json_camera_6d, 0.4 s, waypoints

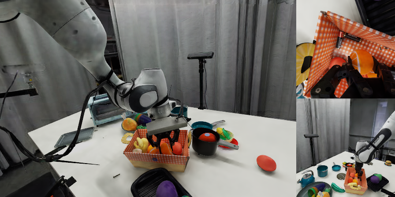R 75 218 590, 19 93 31, -98 21 -3, 45. Camera 471, -15 -94 -31
{"arm": {"position": [0.075, 0.218, 0.590], "rotation": [0.093, 0.294, -0.951, -0.978, 0.206, -0.032], "gripper": 0.045}}

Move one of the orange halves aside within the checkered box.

{"arm": {"position": [0.036, 0.178, 0.629], "rotation": [-0.079, 0.325, -0.942, -0.977, 0.163, 0.138], "gripper": 0.006}}
